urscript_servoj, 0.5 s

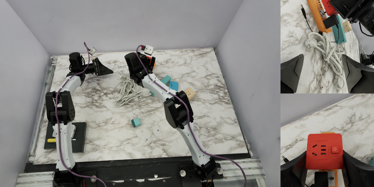R joints 32 145 125 -13 54 29, 602 -88 108, 83 -44 -34, -47 -88 -2, 60. L joints 0 151 117 12 74 -32, 569 135 90, 24 -96 -11, -55 -23 80, 75. Camera -3 -21 889, 45 -1 -89, -6 -100 -1
servoj([0.5546, 2.5342, 2.1839, -0.2259, 0.9376, 0.5010]) # right
rq_move(85) # right
servoj([0.0007, 2.6418, 2.0423, 0.2168, 1.2931, -0.5656]) # left
rq_move(42) # left

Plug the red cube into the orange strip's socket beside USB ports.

servoj([0.5545, 2.5583, 2.1781, -0.2209, 0.9370, 0.5023]) # right
rq_move(203) # right
